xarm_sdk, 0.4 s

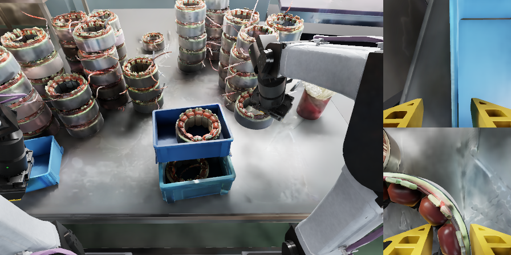R 369 -244 134, 34 -33 -88, -68 -74 1, 28. L 183 440 50, -15 36 -92, 95 30 -4, 39. Camera -77 -14 556, 68 0 -74, -1 -100 -1
right.set_servo_cartesian([368.9, -244.3, 134.1, 179.2, -28.2, -42.1])
right.set_gripper_position(259)
left.set_servo_cartesian([182.7, 440.3, 50.2, -177.7, -23.0, 106.7])
left.set_gripper_position(352)

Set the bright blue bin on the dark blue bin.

right.set_servo_cartesian([368.7, -244.6, 134.1, 179.1, -28.3, -42.1])
right.set_gripper_position(0)
left.set_servo_cartesian([190.7, 445.2, 47.8, -179.8, -23.2, 107.6])
left.set_gripper_position(0)
